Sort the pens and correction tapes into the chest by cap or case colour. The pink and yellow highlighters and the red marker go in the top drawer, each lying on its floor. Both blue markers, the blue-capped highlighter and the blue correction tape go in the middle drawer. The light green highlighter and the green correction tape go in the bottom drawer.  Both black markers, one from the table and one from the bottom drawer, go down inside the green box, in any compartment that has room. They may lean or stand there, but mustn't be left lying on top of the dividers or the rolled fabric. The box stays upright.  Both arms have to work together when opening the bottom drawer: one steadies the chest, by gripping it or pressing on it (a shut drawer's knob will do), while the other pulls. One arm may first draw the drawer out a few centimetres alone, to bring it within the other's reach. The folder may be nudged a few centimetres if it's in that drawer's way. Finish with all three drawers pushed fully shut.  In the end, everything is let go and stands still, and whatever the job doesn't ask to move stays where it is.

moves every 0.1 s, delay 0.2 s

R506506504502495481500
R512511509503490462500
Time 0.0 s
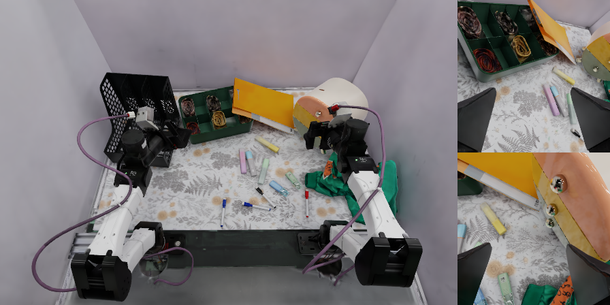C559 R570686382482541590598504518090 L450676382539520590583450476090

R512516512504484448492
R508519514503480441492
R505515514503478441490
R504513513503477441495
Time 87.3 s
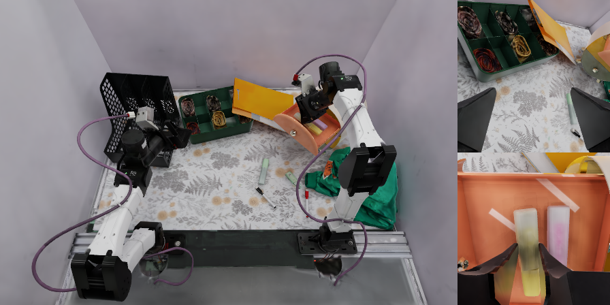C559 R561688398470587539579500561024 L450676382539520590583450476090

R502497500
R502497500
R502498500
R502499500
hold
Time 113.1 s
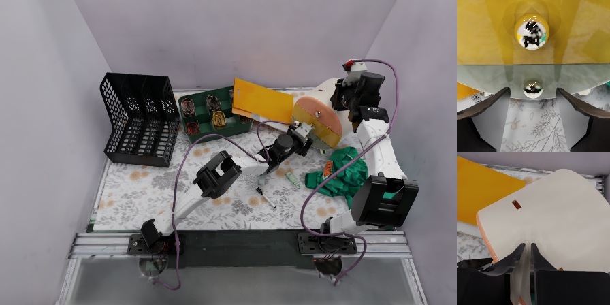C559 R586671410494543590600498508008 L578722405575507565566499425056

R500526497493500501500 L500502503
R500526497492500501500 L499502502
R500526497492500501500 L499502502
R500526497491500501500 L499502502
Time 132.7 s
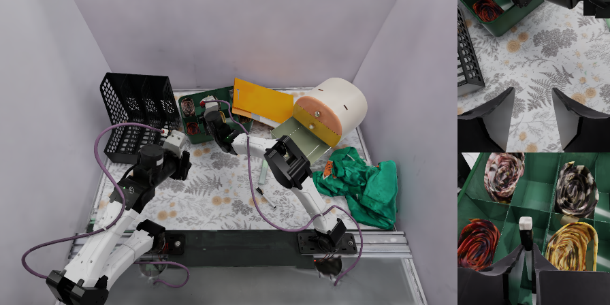C559 R466716422463532587592499539009 L455689360537550578590500457045

R498491503502501502492
R499492503
R499493503
R499495502
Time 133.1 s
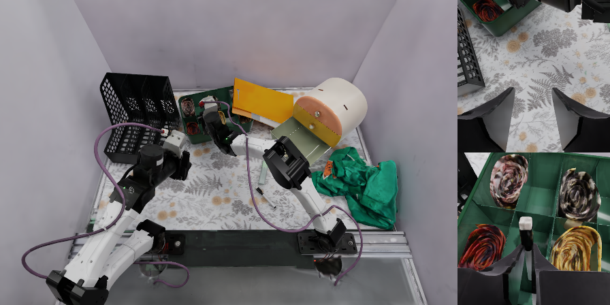C559 R465715422463529588592500539009 L455689360537550578590500457045

R500497501
hold
hold
hold
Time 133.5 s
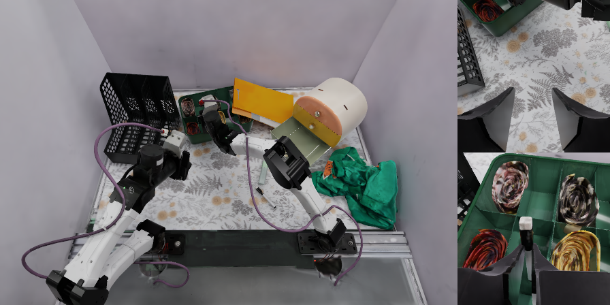C559 R464714422463528589592500538009 L455689360537550578590500457045

R501501500499500500522
R501501500499500500522
R501501500499500500520
hold
hold
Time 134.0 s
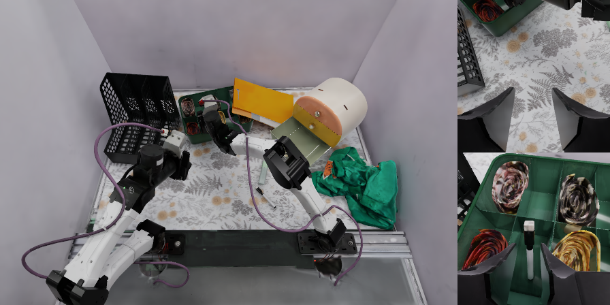C559 R464714422463528589592501538030 L455689360537550578590500457045

hold
hold
R506491490497499496500
R511480481494499494500
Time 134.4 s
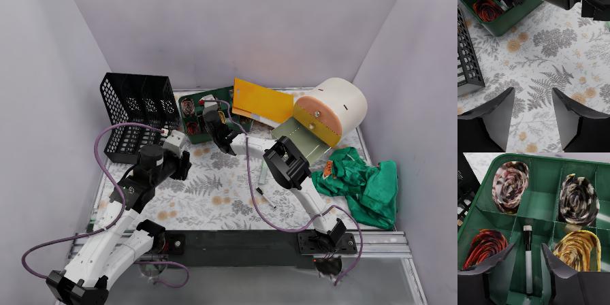C559 R464714422463528589592501538030 L455689360537550578590500457045

R519480469490497489500
R526475458488496487500
R539487440481492483500
R548508425474489478500
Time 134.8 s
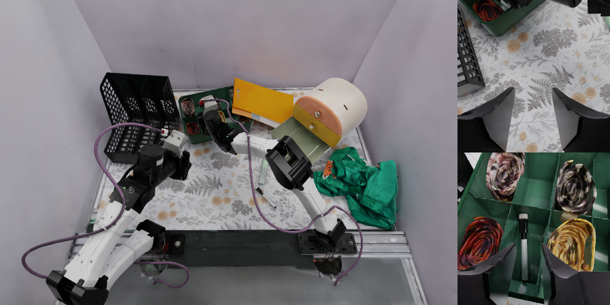C559 R469712418466538586592496538030 L455689360537550578590500457045

R557526415469488475500
R561535410467488474500
R563536408466488476500
R563531407466488478500
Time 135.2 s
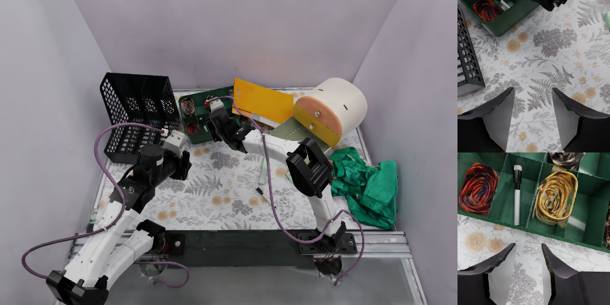C559 R483712399469562572588490547030 L455689360537550578590500457045

R564526407467489481500
R565523408467491483500
R565522409467492484505
R563521412467494485505
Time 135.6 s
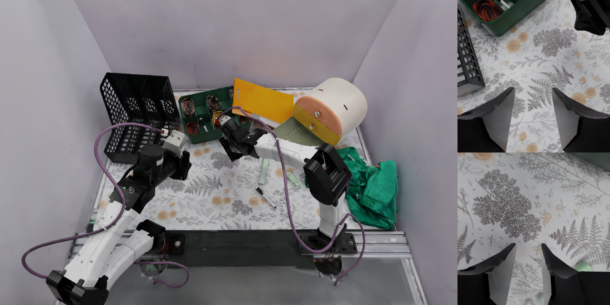C559 R500720375478585547582490557030 L455689360537550578590500457045

R555521424472495487500
R548521435477496490500
R535524454484498492500
R525526470490498495500
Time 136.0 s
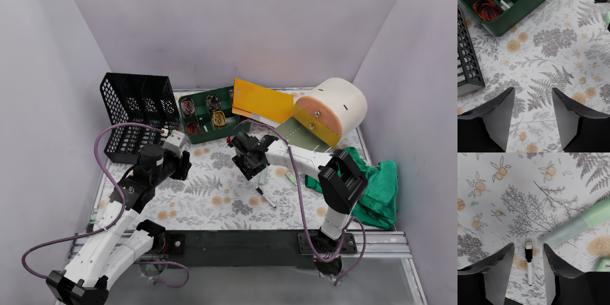C559 R514726355487596523578496562035 L455689360537550578590500457045

R515519482494499497500
R509512488496499498500
R505506492497499500500
R504504493
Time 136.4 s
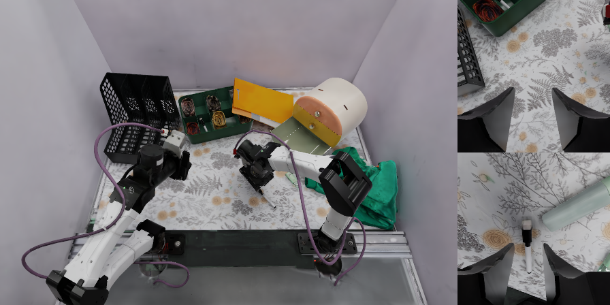C559 R519731349492598517578496562035 L455689360537550578590500457045

R505505493497499500500
R505505492497499499500
R506504492497499499500
R504502494
